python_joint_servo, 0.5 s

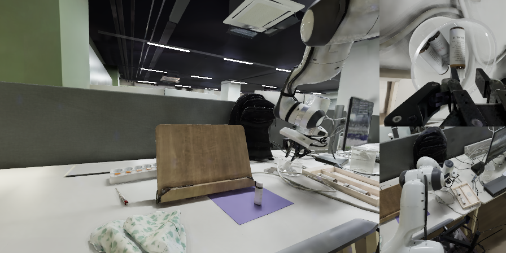R joints -33 52 -10 -88 45 157 6, 583 -521 85, 38 -14 -91, 92 15 36, 30. Camera 51 311 305, 92 -39 -10, -38 -92 5
arm.servo_j([-0.573, 0.901, -0.180, -1.537, 0.780, 2.739, 0.107])
arm.gripper.move(0.030)

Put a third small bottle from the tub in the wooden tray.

arm.servo_j([-0.562, 0.985, -0.185, -1.467, 0.772, 2.764, 0.127])
arm.gripper.move(0.029)
